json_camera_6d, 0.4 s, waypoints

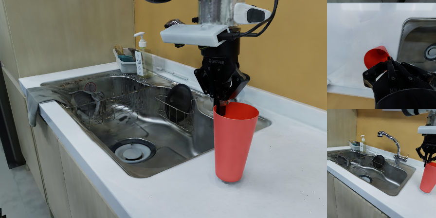R 117 2 593, 6 95 32, -60 -23 77, 4. Camera 663, 0 -92 -40
{"arm": {"position": [0.117, 0.002, 0.593], "rotation": [-0.799, 0.235, -0.554, -0.599, -0.226, 0.768], "gripper": 0.004}}

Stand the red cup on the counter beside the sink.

{"arm": {"position": [0.121, 0.013, 0.593], "rotation": [-0.795, 0.238, -0.558, -0.604, -0.219, 0.766], "gripper": 0.000}}
